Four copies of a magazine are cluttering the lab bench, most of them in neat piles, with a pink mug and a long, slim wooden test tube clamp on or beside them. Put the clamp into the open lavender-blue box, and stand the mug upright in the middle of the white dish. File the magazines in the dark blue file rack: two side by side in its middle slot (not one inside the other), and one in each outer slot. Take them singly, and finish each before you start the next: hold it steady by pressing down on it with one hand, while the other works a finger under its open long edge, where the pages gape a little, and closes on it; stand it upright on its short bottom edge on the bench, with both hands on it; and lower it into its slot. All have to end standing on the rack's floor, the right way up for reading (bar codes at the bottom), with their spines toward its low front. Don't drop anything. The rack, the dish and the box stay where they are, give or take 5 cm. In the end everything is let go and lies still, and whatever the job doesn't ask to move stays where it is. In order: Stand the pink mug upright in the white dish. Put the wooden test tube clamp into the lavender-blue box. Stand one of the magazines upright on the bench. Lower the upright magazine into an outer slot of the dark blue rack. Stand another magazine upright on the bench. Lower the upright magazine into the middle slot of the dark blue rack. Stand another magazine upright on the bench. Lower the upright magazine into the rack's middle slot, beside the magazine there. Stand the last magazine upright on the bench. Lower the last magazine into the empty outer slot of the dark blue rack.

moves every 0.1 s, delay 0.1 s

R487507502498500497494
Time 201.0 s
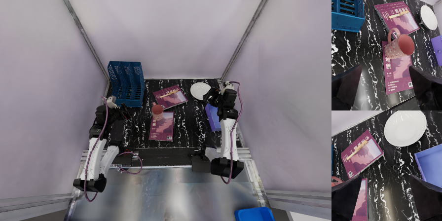C560 R571674376497546588592535484086 L436686358538540584585450485087

R473513504497501495494
R470516504496501494495
R470516505496502495494
R475514507497503495494
R471516508497502495500
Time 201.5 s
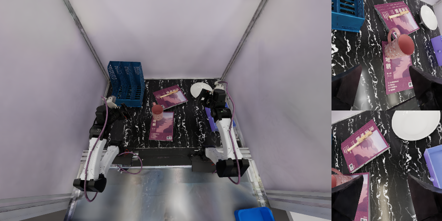C560 R559678376494551586595529489078 L436686358538540584585450485087

R465517508497500495493
R465516508498501495494
R465514509499501495495
R479508509500503496500
R479507509500502496494
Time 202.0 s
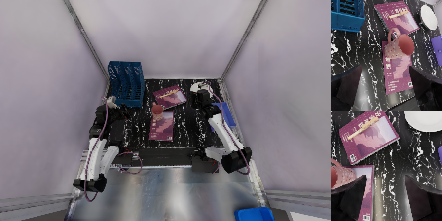C560 R543687376492558581598521495069 L436686358538540584585450485087

R476506510500502497494
R466507510500500496500
R458506511500498496493
R458501513502499497494
R459497514503499498495
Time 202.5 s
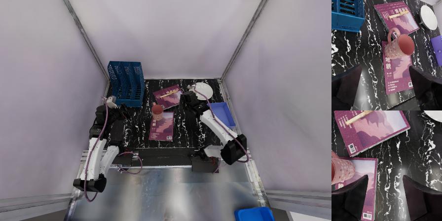C560 R530696376492565575599513500060 L436686358538540584585450485087

R459497514503499498494
R458499513502499497494
R458500513501499497500
R458502511501499496493
R460504510500499496494
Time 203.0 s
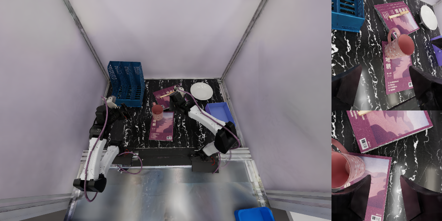C560 R512702378490569572600506508051 L436686358538540584585450485087

R463505508499499495495
R475501507500501497500
R480499506500501497494
R484496506501501498494
R482495507
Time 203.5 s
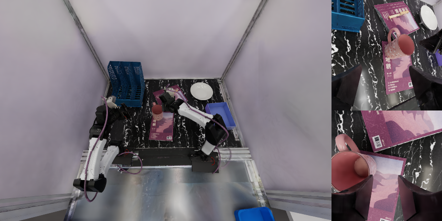C560 R501707378490572569599502512043 L436686358538540584585450485087

R482497506501501498500
R485498505
R488496505501501498500
R490495505
R491494504
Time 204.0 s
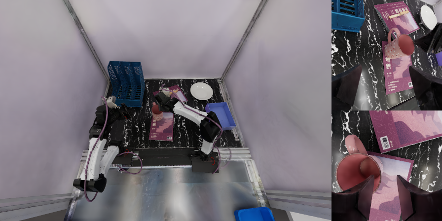C560 R495708379490573567599501514040 L436686358538540584585450485087

R490494505502501499500
R490494505
R493494505502502499500
R496493504502502499500
R498492503502502499500
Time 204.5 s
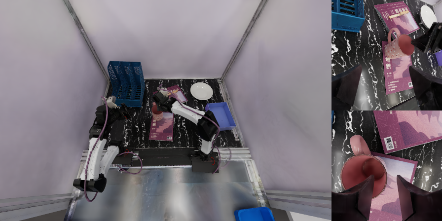C560 R492709379490574567599500515040 L436686358538540584585450485087

R499492504503502499500
R498491504503502499500
R498492504503502499500
R498493504503502500500
R500496502
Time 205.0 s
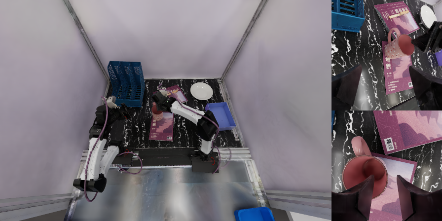C560 R491708380490573568599499515040 L436686358538540584585450485087

R502499501
hold
hold
hold
hold
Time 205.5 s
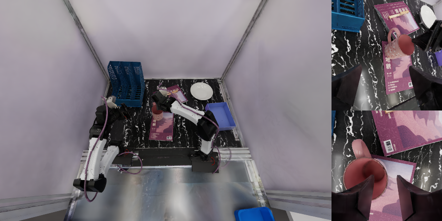C560 R492707381491572569599499513040 L436686358538540584585450485087

R499510503500500501500
R498517505501500502500
R497520506
R499525503
R501525502
R502523500
R502520501500500500500
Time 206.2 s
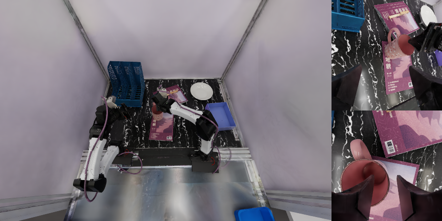C560 R491712381491571570599500513040 L436686358538540584585450485087

R501518500
R501517500499500499500
R503518500
R504518500
R504517499
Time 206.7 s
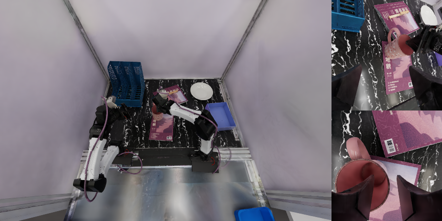C560 R491715381491571570599500513040 L436686358538540584585450485087

R504514499
R504512499
R503511500
R503511500
R504510500499500499460
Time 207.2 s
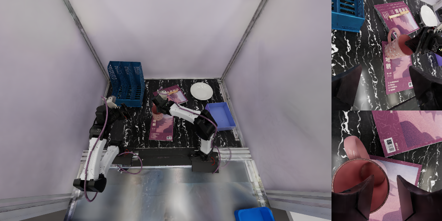C560 R491717381491571570599499513040 L436686358538540584585450485087

R504510500499500499460
R503509499499500499473
R502508498499500499494
R502508498499499499494
R502508499499500499494
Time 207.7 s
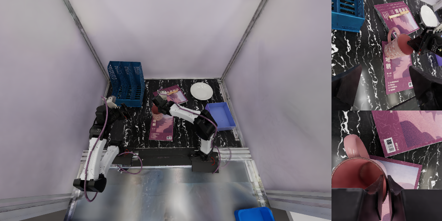C560 R491717381491571570599500513007 L436686358538540584585450485087

R502508499
R502508498
R502508498
R502508499
R502508499
R502507499
R502507498
R502507498
R502507498
R502507499
R502508499
R502507499
R502508498
R507488488497500497494
R513468477495500494494
R516444477496501496494
R518421479498501498494
R513425486
R518427502506502507494
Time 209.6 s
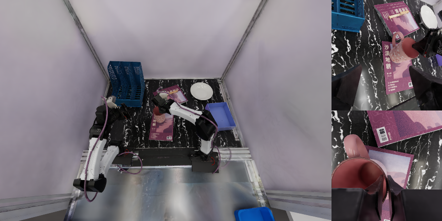C560 R495713376498577564599492513007 L436686358538540584585450485087

R527439512507503508494
R536448518505504506494
R529455517505503506494
R528456517505502506494
R525453517506501507494
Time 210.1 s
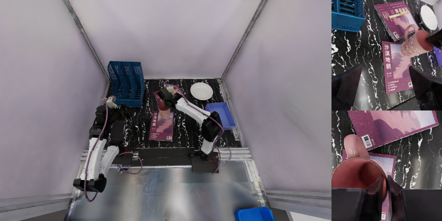C560 R507704381503577564599492506007 L436686358538540584585450485087

R529450520507501508494
R525450518508501508494
R527448520509502508494
R525448520509501508494
R529448523509501508494
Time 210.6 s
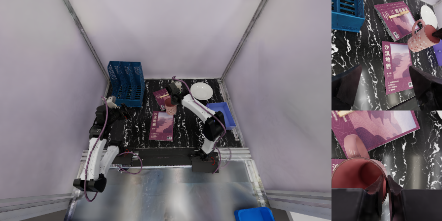C560 R519701387507578562600491500007 L436686358538540584585450485087

R524450520509501508494
R526452521509501507494
R525453521509501507494
R530453524509501507494
R524456521509501506494
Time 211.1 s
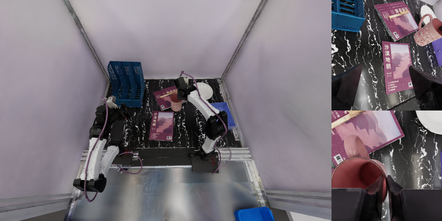C560 R530698394510578562600493494007 L436686358538540584585450485087

R526460522509501505494
R525464522508501505494
R529467525507501505494
R524469524507501504494
R526472525507501503494
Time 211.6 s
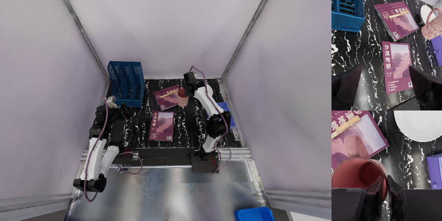C560 R544694401513577563599495486007 L436686358538540584585450485087

R526474525507501503494
R530474528507502504494
R525472525508501504494
R527472525508502503494
R526473525508501503494
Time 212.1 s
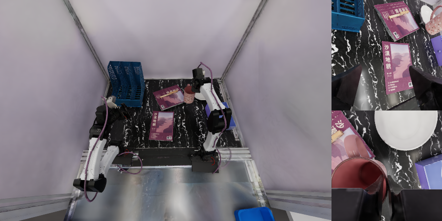C560 R557695408518578560597494478007 L436686358538540584585450485087

R530472530509501503494
R526473526509501503494
R528474526508501502494
R527474528509501502494
R530474533510501503494
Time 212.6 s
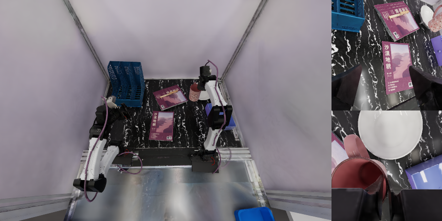C560 R569697415522578558596494472007 L436686358538540584585450485087

R525474528510501502494
R526478529509501502494
R524480531509501501494
R525481535510501502494
R522481529509500502494
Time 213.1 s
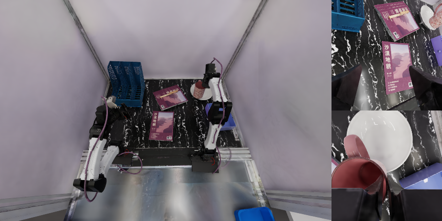C560 R580701424525578557594495466007 L436686358538540584585450485087

R521481526509500501494
R516477524510500501494
R512474524510499501494
R510474522510499501494
R510473520510499501494
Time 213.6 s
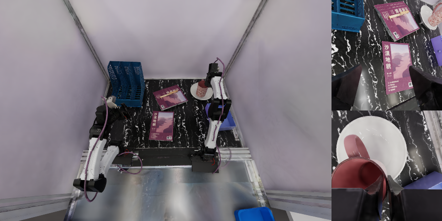C560 R588706431527578556592495462007 L436686358538540584585450485087

R509473516509499501494
R508472516509498501494
R507471515509498501494
R506471515509498501494
R506472514509498501494
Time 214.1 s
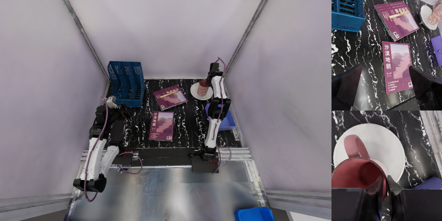C560 R591708434528578555592495461007 L436686358538540584585450485087

R504471513509498501494
R503471510509498501494
R501468509509497501494
R501467509509497501494
R500467509509497501494
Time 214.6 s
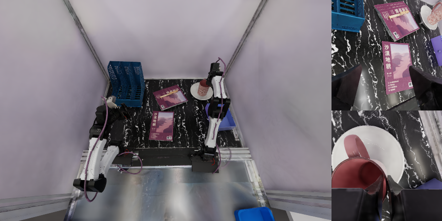C560 R592709435528579555592495460007 L436686358538540584585450485087

R501467509509497500494
R501469509509498500494
R500477506507499500494
R499483503505499500494
R499487502504499500494
